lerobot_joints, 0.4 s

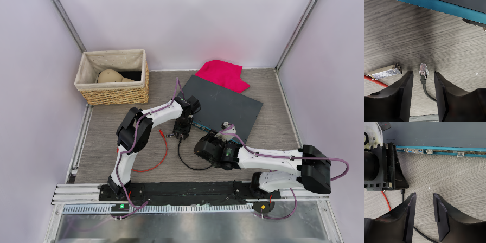R joints 68 70 40 -28 52 85, 206 -86 118, 85 2 -53, -27 -84 -47, 25. L joints -44 123 92 -56 -3 -28, 275 31 17, 7 -1 -100, -28 -96 -1, 30. Camera -174 6 951, 50 2 -87, -1 -100 -3
{"right_j1.pos": 68.1, "right_j2.pos": 69.9, "right_j3.pos": 40.2, "right_j4.pos": -28.5, "right_j5.pos": 52.3, "right_j6.pos": 85.1, "right_grip.pos": 28, "left_j1.pos": -44.0, "left_j2.pos": 123.1, "left_j3.pos": 92.4, "left_j4.pos": -55.8, "left_j5.pos": -3.0, "left_j6.pos": -27.6, "left_grip.pos": 34}

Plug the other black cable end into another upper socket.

{"right_j1.pos": 68.1, "right_j2.pos": 69.9, "right_j3.pos": 40.2, "right_j4.pos": -28.5, "right_j5.pos": 52.3, "right_j6.pos": 85.3, "right_grip.pos": 29, "left_j1.pos": -43.9, "left_j2.pos": 123.7, "left_j3.pos": 91.3, "left_j4.pos": -54.0, "left_j5.pos": -2.8, "left_j6.pos": -27.6, "left_grip.pos": 34}
